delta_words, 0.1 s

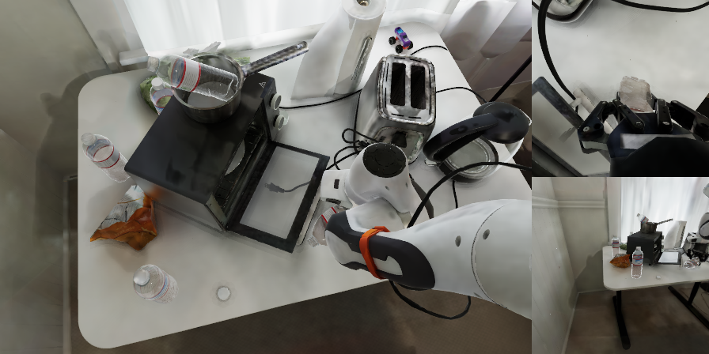R 210 834 268, 5 100 4, 56 1 -83, 61. Camera 856, 0 91 41, 100 0 0

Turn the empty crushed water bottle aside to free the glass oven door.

R right 1 down 2 near 2 cw 1 open 27
